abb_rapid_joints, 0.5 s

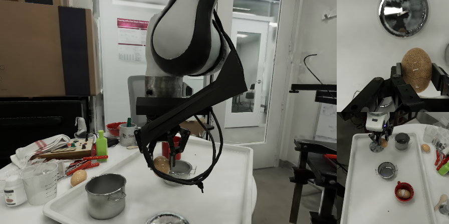R joints 28 35 -16 -126 25 159 52, 536 99 119, 1 3 -100, 86 51 3, 44. Camera 350 485 331, 39 -90 -18, -92 -40 1
MoveAbsJ [28.0,35.0,-15.5,-125.7,24.7,158.7,51.9], vmax, fine, tool0;
g_MoveTo 43.9;

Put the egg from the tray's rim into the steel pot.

MoveAbsJ [30.0,42.3,-17.6,-110.0,19.7,148.9,54.7], vmax, fine, tool0;
g_MoveTo 4.1;
